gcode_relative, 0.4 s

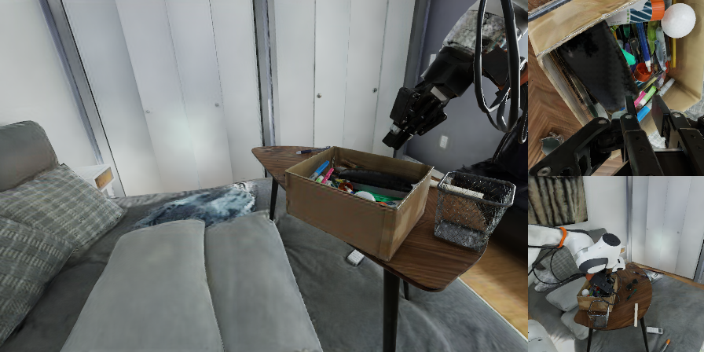R 416 84 167, 25 47 -85, -13 88 45, 21. Camera 43 467 332, 86 -27 -43, -32 -95 -6

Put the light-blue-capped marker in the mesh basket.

G91 G1 X34.9 Y22.5 Z-4.5 A-1.7 B9.1 C-21.8 S21.8
